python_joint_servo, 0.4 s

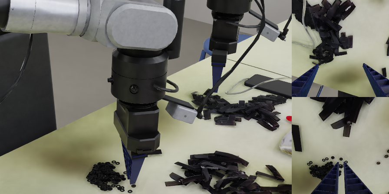R joints -69 -22 73 -74 -63 80 -82, 352 -42 22, 0 0 -100, 86 -50 0, 13. L joints -41 68 -46 -109 71 82 13, 314 272 94, 0 0 -100, 49 -87 0, 102. Camera 829 -537 525, -60 66 -45, 74 67 0
right.servo_j([-1.200, -0.386, 1.270, -1.291, -1.100, 1.395, -1.429])
right.gripper.move(0.013)
left.servo_j([-0.708, 1.190, -0.803, -1.903, 1.233, 1.428, 0.226])
left.gripper.move(0.102)

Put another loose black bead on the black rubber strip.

right.servo_j([-1.196, -0.376, 1.269, -1.278, -1.094, 1.392, -1.434])
right.gripper.move(0.014)
left.servo_j([-0.706, 1.196, -0.800, -1.896, 1.236, 1.425, 0.236])
left.gripper.move(0.103)
